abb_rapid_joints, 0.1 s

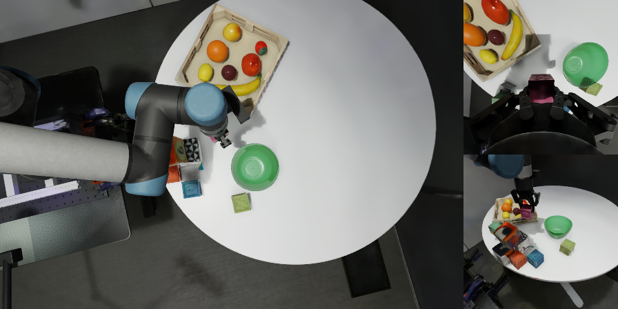R joints -200 -74 110 -127 -90 -39, 551 -56 177, 1 0 -100, 33 -94 1, 45. Camera 562 -201 990, 2 8 -100, 97 -22 0
MoveAbsJ [-199.7,-73.6,109.9,-126.8,-90.0,-39.1], vmax, fine, tool0;
g_MoveTo 44.7;

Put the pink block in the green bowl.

MoveAbsJ [-205.3,-61.4,96.5,-125.3,-90.0,-44.7], vmax, fine, tool0;
g_MoveTo 4.6;
